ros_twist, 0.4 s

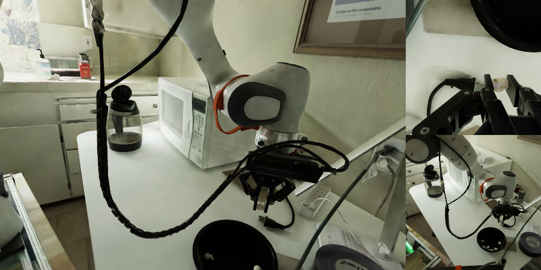R 487 -384 94, 0 -1 -100, -47 88 -1, 23. Camera 46 -537 444, 71 60 -36, 67 -74 9

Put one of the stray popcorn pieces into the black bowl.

twist: {linear: {x: -0.125, y: -0.015, z: 0.004}, angular: {x: -0.08, y: -0.03, z: -0.39}}
gripper: {position: 0.023}
